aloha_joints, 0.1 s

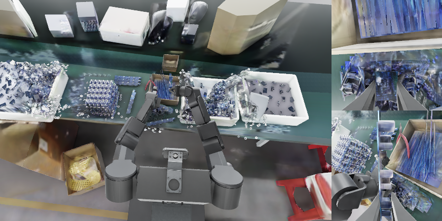R joints -44 3 25 -74 -55 -10 67, 589 21 235, 41 70 -58, 41 -71 -57, 12. L joints 43 -8 -34 56 28 16 -81, 572 138 53, 18 -4 -98, -12 -99 2, 25. Camera -105 33 1291, 46 1 -89, 6 -100 1
[0.750, -0.137, -0.591, 0.985, 0.494, 0.273, -1.410, 0.25, -0.768, 0.053, 0.438, -1.289, -0.965, -0.166, 1.163, 0.12]

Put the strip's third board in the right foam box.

[0.754, -0.145, -0.618, 0.975, 0.500, 0.282, -1.405, 0.00, -0.766, 0.055, 0.437, -1.293, -0.965, -0.164, 1.160, 0.00]
